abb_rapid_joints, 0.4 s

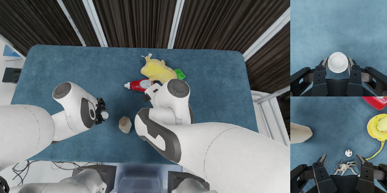R joints 33 -7 -5 -159 19 155 -78, 351 -51 115, 0 17 -99, 69 -71 -12, 56. L joints 5 -5 -11 -166 -32 159 -109, 337 214 67, 0 -17 -99, 100 -3 1, 38. Camera 154 -30 863, 36 4 -93, 8 -100 -1
T_ROB_R: MoveAbsJ [33.2,-7.0,-5.2,-158.6,19.3,155.2,-78.0], vmax, fine, tool0;
T_ROB_R: g_MoveTo 56.0;
T_ROB_L: MoveAbsJ [5.3,-4.9,-11.5,-166.0,-32.4,159.4,-109.2], vmax, fine, tool0;
T_ROB_L: g_MoveTo 37.5;

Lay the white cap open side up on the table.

T_ROB_R: MoveAbsJ [29.7,-3.0,-2.1,-155.6,-0.3,152.3,-65.9], vmax, fine, tool0;
T_ROB_R: g_MoveTo 56.4;
T_ROB_L: MoveAbsJ [9.8,0.6,-14.2,-166.6,0.5,167.3,-138.6], vmax, fine, tool0;
T_ROB_L: g_MoveTo 0.0;
